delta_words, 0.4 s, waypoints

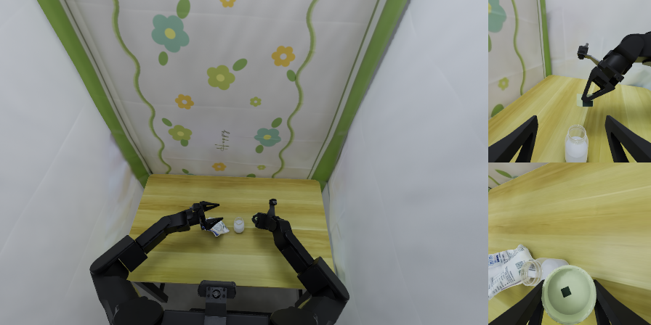R 76 1101 533, -49 68 54, 85 51 12, 45. L -105 1015 521, 96 1 29, 29 0 -96, 66. Camera 1219, 1 78 62, 100 -1 0

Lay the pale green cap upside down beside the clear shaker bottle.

R left 6 down 35 near 3 tipaway 4 tipright 17 close 45 L right 1 near 1 tipaway 0 open 2
